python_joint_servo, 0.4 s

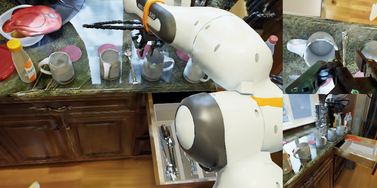R joints -7 18 22 -92 -2 107 -3, 615 158 370, -11 7 -99, -29 95 10, 32. Camera -27 197 1091, 54 -4 -84, 7 -99 9
arm.servo_j([-0.120, 0.317, 0.390, -1.612, -0.032, 1.868, -0.046])
arm.gripper.move(0.032)

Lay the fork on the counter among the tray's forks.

arm.servo_j([-0.025, 0.601, 0.379, -1.230, -0.096, 1.734, 0.005])
